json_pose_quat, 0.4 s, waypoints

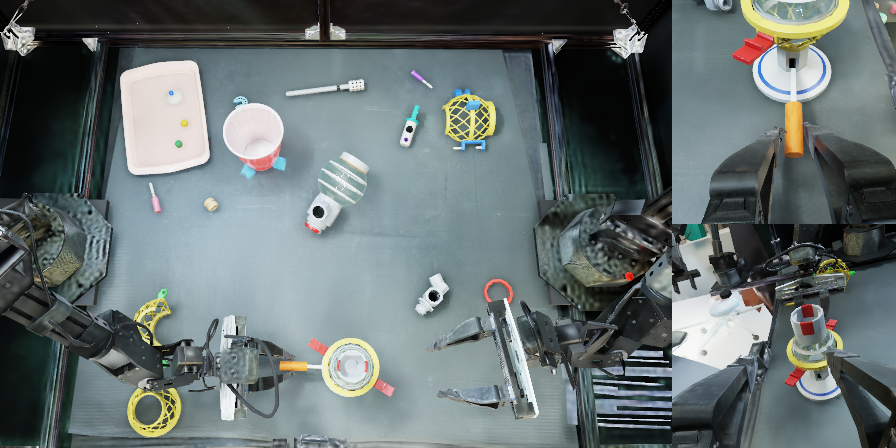R -200 -160 184, -15 98 -15, 97 12 -23, 51. L -192 55 35, 2 -87 -49, -100 -4 3, 13. Camera -207 -15 934, 27 -1 -96, 0 -100 1
{"right": {"position": [-0.200, -0.160, 0.184], "rotation": [0.543, -0.558, -0.513, -0.363], "gripper": 0.051}, "left": {"position": [-0.192, 0.055, 0.035], "rotation": [0.358, 0.628, -0.594, 0.353], "gripper": 0.013}}

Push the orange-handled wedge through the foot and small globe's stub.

{"right": {"position": [-0.198, -0.139, 0.069], "rotation": [0.434, -0.567, -0.550, -0.433]}, "left": {"rotation": [0.358, 0.626, -0.595, 0.354], "gripper": 0.000}}
